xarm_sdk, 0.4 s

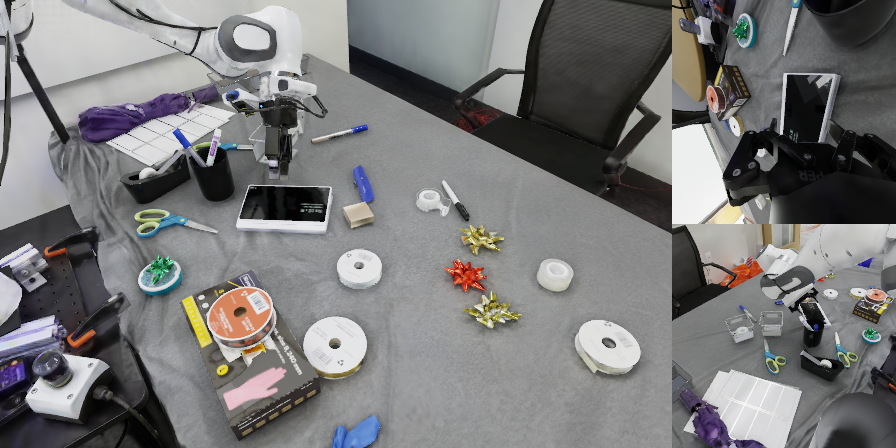R 573 -21 70, -41 -44 -80, 50 62 -60, 88. Camera 270 -721 611, 39 63 -67, 82 -57 -6
arm.set_servo_cartesian([572.5, -20.6, 69.7, -143.1, -1.9, 139.5])
arm.set_gripper_position(850)

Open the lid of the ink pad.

arm.set_servo_cartesian([587.0, -21.5, 69.4, -135.8, 0.0, 138.8])
arm.set_gripper_position(846)
